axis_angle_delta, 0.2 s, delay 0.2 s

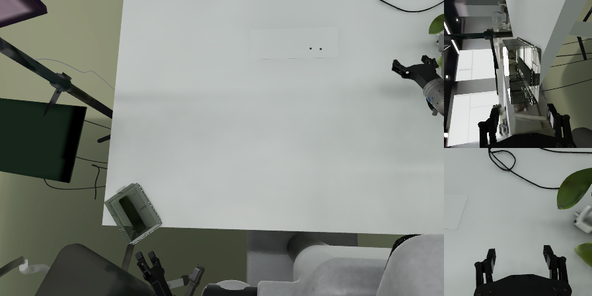R 576 -242 109, 80 10 -59, 13 -99 1, 72. L 7 523 45, 82 55 -15, -9 -13 -99, 72. Camera 143 191 991, 20 11 -97, 2 -99 -11

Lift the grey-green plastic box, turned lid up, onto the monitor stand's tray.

left position: 0.9 0.3 -1.5; rotation: 0.76 -0.53 0.38 6.5
